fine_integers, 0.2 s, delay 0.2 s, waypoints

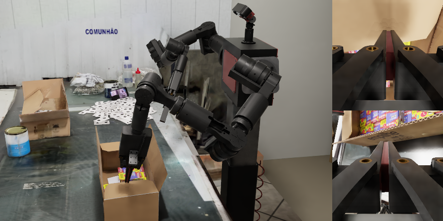R 362 239 261, 35 64 -68, 9 -75 -66, 0. L 521 579 176, 17 -30 -94, 98 4 17, 0. Camera 506 1777 862, -10 -93 -34, -99 10 0
36172,23862,26078,-23704,541,-4713,0,52083,57890,17581,19656,19953,-1304,0

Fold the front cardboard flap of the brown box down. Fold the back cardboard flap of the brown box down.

37444,22142,19985,-23947,755,-4649,0,52036,57893,17526,19580,19872,-1290,0
